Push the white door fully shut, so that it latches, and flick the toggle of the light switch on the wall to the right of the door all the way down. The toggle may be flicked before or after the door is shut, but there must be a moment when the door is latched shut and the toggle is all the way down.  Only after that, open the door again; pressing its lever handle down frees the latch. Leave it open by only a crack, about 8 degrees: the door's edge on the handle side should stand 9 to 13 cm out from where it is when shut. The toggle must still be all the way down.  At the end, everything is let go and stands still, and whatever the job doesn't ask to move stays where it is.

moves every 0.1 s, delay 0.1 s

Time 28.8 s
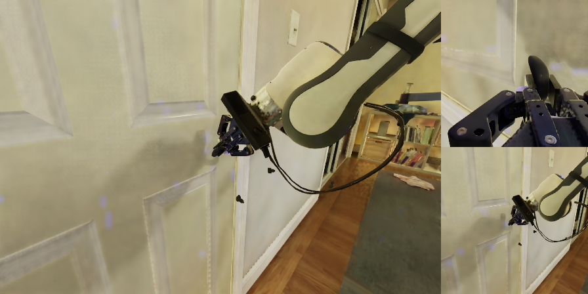C518 R498541377439570538448429547019e612443298

R499500502
R499504500502498498490
R500508498505494496490
R500513499509489494490
R501517499512485492490
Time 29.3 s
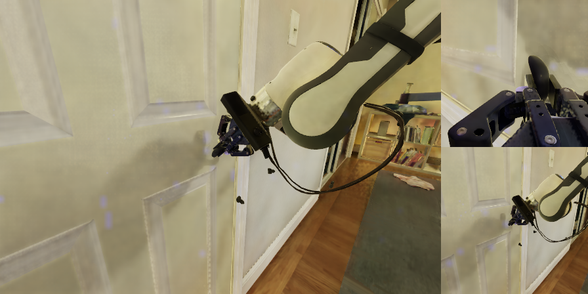C518 R498542377440570538446429545019e612443298

R502520500515482490490
R503521501517480489490
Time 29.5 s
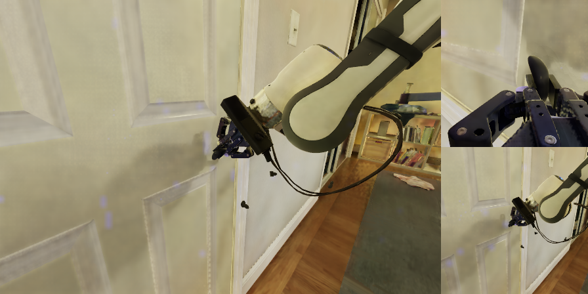C518 R498544377440570538441429539019e611445298

R504521502518479489490
R505520503519478489490
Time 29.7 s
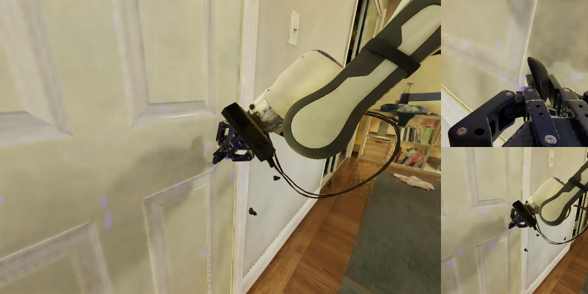C518 R498547377440571538435430529019e611446299

R507519504519478489490
R508518505519477489490
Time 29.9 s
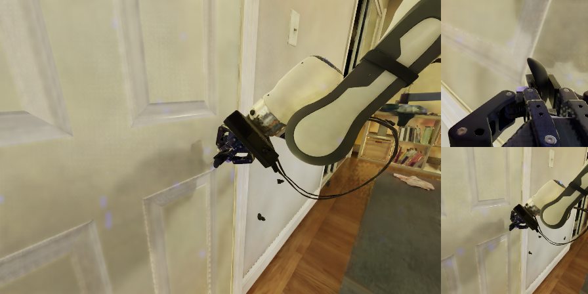C518 R498549377440571538430431518018e610447300

R509517506520477489490
R511516506520477488490
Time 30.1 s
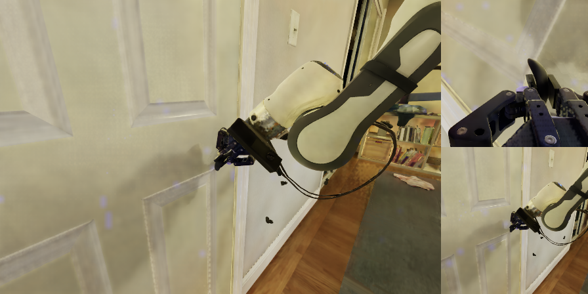C518 R498551377440571538426433507018e610449300

R513514503516482490490
R515511499512487492490
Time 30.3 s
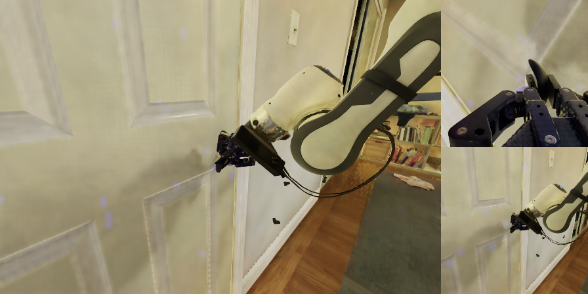C518 R499552378440570538423436497018e610450301

R519508493508493495490
R524506486505496496490
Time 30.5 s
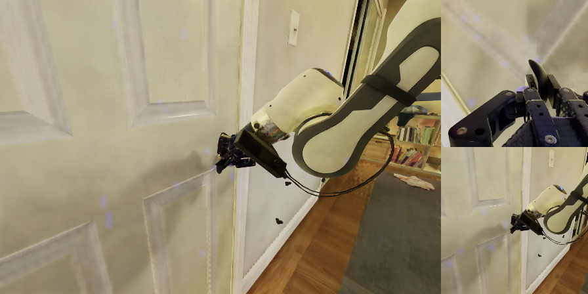C518 R499553378440570539422437493018e609450300

R527502477500504499490
R531499470493511502490
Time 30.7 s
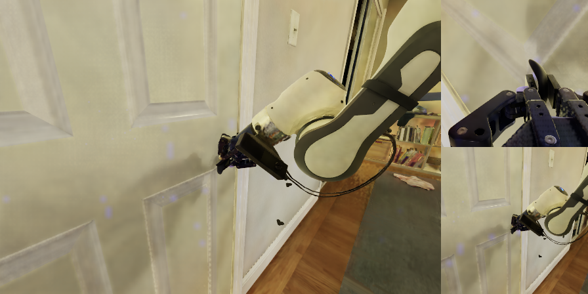C518 R500553377439569540423437492018e608449298

R532495464488517505490
R533491460486519506490
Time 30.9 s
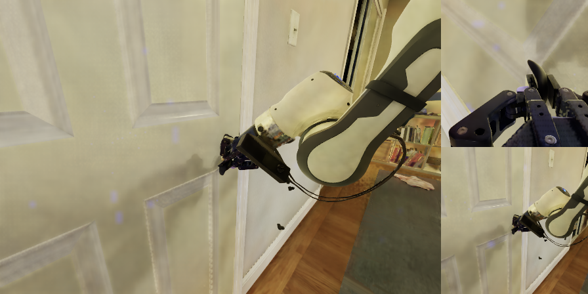C518 R502552374441568542425434501017e607447295

R531488460485520507490
R529486461484520508490
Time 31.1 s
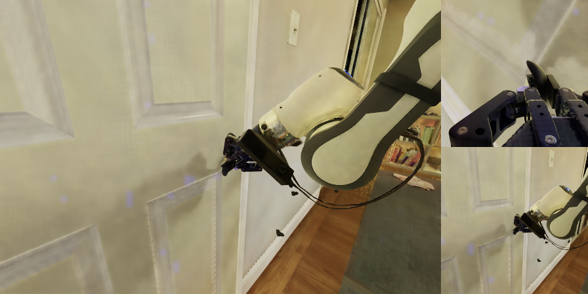C518 R504551370442568544429431513017e606444291

R527486464484520509490
R526486467484520509490
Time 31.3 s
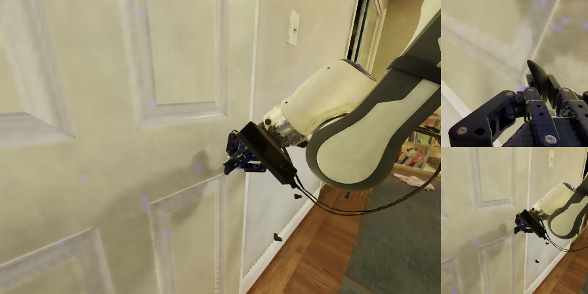C518 R506548367443569545434429525018e606440287

R523486471484519510490
R521486474484519510490
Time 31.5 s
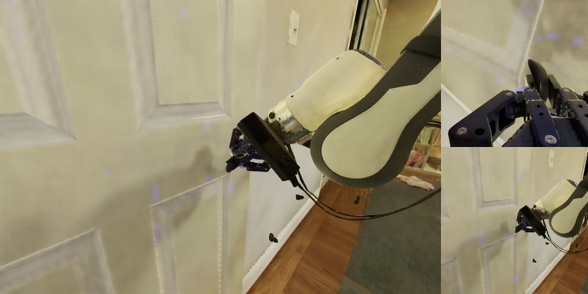C518 R508545364444569546441428536018e607437284

R519488479485517509490
R516488482486516509490
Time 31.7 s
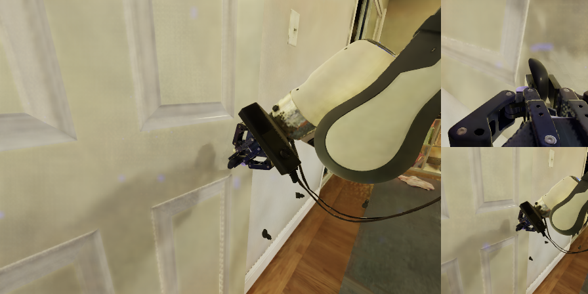C518 R509542363444568547449427546019e608435282

R514493485489511506490
R512498486492506503490
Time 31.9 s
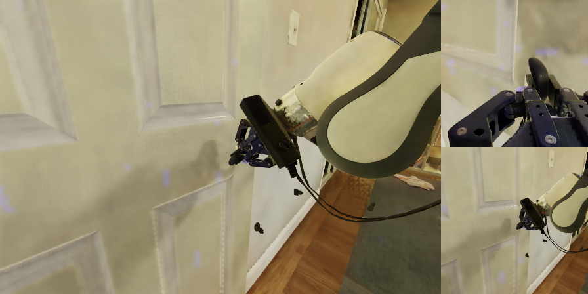C518 R510541362444568548455427552019e609433281

R510501487494503501490
R510502488495502500490
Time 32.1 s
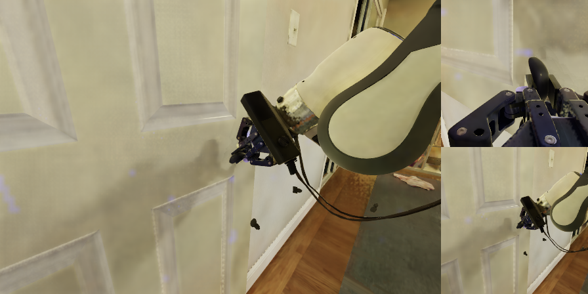C518 R510540362444568548456427553019e609433280

R509502488495502500490
R509502488495502500490
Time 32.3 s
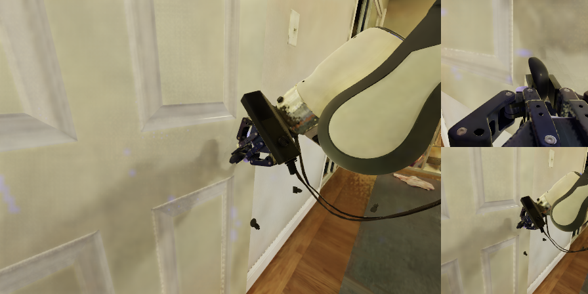C518 R511540362445568548457428554019e610433280

R509502489496501500490
R507502491496500500490
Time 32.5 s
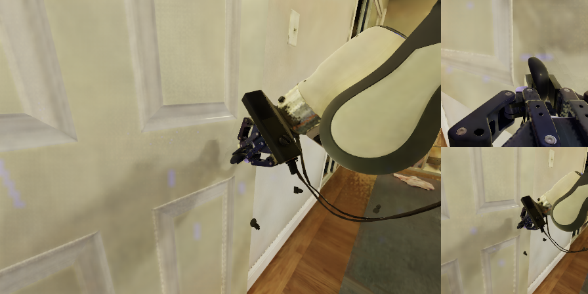C518 R512540360445569547458428556019e610432280

R505501494
R503501497
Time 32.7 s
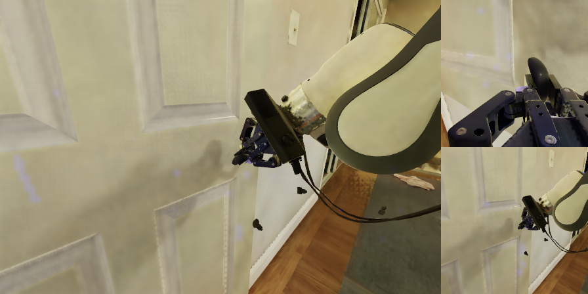C518 R513541359445570546459429558020e611431280

hold
R499501502
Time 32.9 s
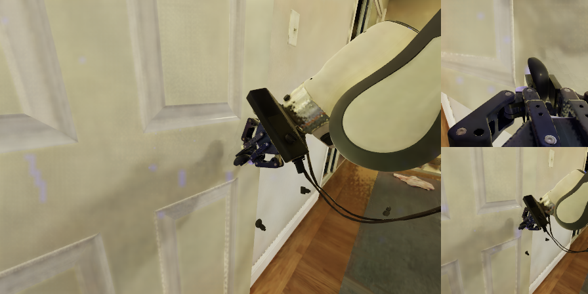C518 R513541358445570545459430558020e612430280

R499501503
R498501503
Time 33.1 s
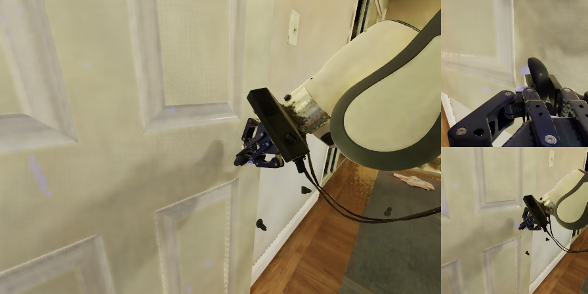C518 R513541358445570545459430558020e612430280

R498501503
R498501503
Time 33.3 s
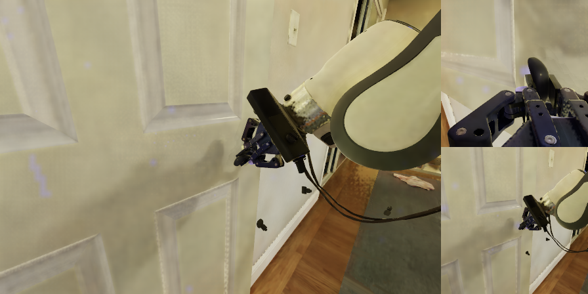C518 R513541358445570545458430558020e612430280

R498501503
R499500503
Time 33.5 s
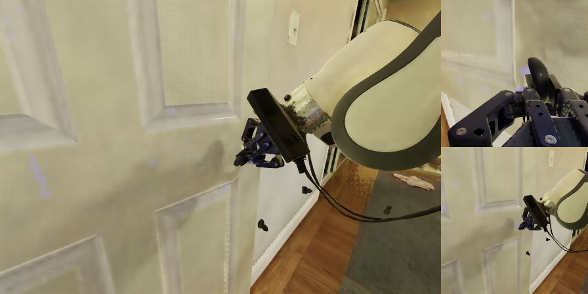C518 R513541358445570544458430558020e612430280

R499500503
R499500503
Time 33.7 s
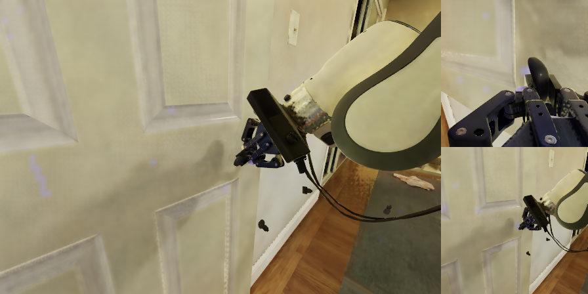C518 R513541358445571544457430558020e612430280

R499500501
R500499499500501500490
R500499499500501500540
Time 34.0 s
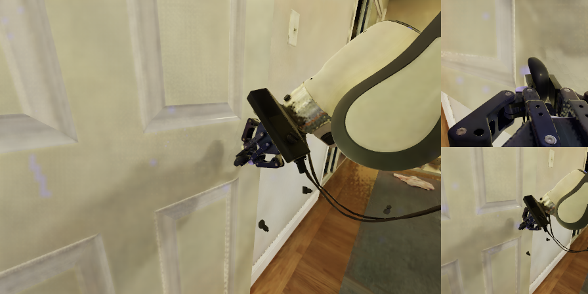C518 R513541358445571544457430558020e612430280

R500499499500501500540
R500499499500501500540
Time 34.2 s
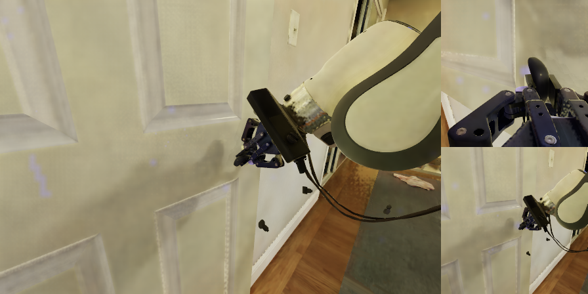C518 R513541358445571544457431558028e612430280

R500496499500501501531
R500494499501501501521
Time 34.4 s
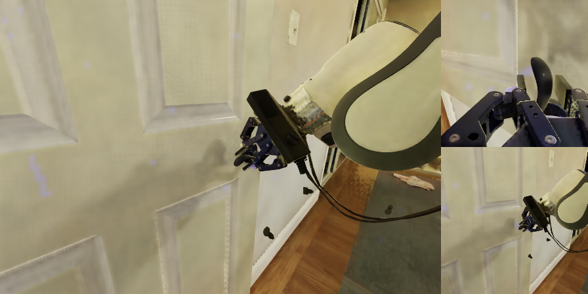C518 R514541358445571544457431558048e612430280

R501493497501501501511
R506489494
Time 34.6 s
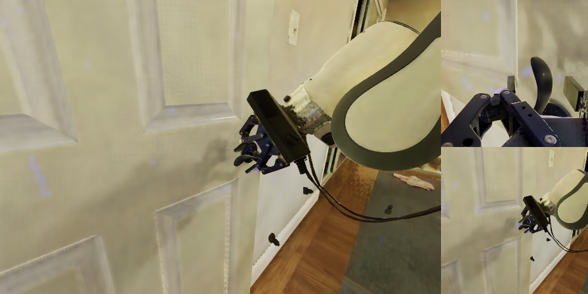C518 R513541358445571544457431558060e612430280

R510484490
R519475484
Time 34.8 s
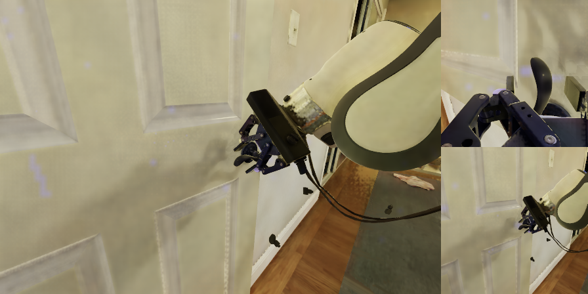C518 R514541358445571544457431558060e613429280

R526467478
R533461473
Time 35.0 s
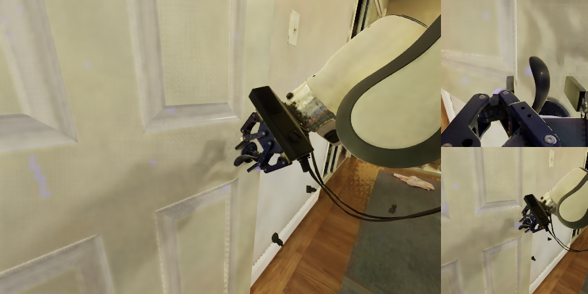C518 R515538356445571544457431558060e615427278

R538457469
R532467474
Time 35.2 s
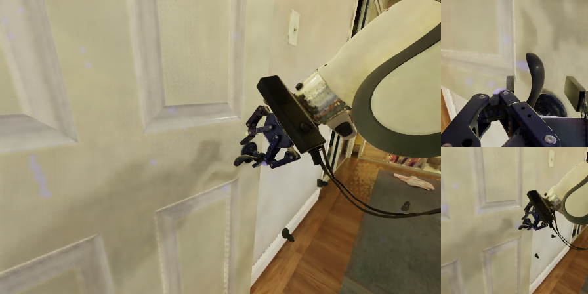C518 R519533353445571545459430559060e618423275

R524477481
R516488488
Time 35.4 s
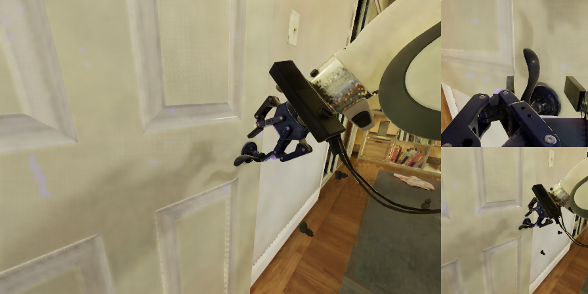C518 R522529350445570545459430559060e622420272

R511494494
R508497497
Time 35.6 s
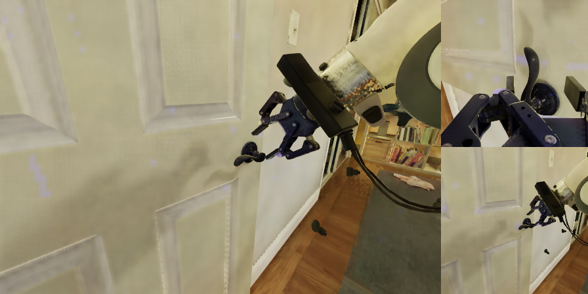C518 R523528349445570545459430559060e623419271

R506496497
R504495497
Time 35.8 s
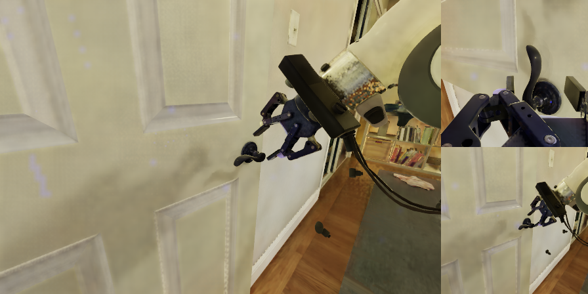C518 R524529349445571545458430559060e624419271

R503495497
R502496498
